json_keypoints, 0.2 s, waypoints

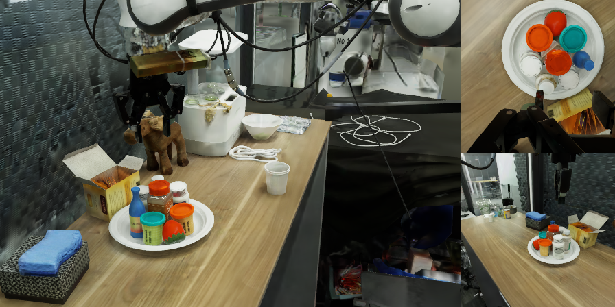R 652 -108 212, -1 0 -100, 71 70 -1, 52. Camera 286 742 569, 22 -89 -40, -97 -24 0
{"arm": {"points": [653.9, -107.9, 331.6, 627.0, -133.1, 211.9, 677.9, -82.5, 211.3]}}

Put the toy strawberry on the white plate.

{"arm": {"points": [652.1, -106.4, 332.3, 625.6, -131.6, 212.5, 676.4, -81.1, 212.1]}}
